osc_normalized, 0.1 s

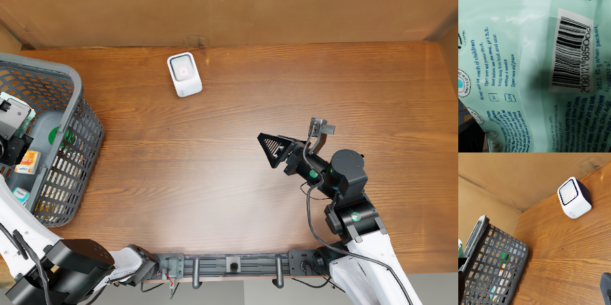R 282 -88 283, 70 68 -22, 25 -52 -82, 99. L 316 518 291, 63 28 -72, -29 -78 -55, 65. Camera 52 18 902, 31 -1 -95, -2 -100 0

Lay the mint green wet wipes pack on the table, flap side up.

[0.045, 0.117, 0.023, 0.054, 0.130, 0.097, -1.00, 0.029, -0.135, 0.081, 0.034, -0.119, -0.103, -0.21]
